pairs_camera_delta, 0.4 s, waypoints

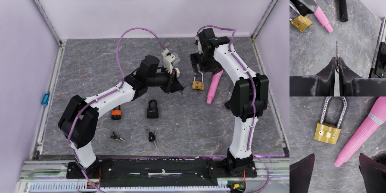R 289 -110 1037, 7 19 98, 98 -20 -3, 76. L 153 -42 915, 91 -4 41, 38 48 -79, 4. Camera 979, -3 -47 -88

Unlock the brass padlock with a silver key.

R: position x=-13 y=+17 z=+40 rotation rx=-10.7 ry=+5.1 rz=+19.4 grip=+2 | L: position x=+0 y=+0 z=+1 rotation rx=+0.0 ry=-0.1 rz=+0.0 grip=-4
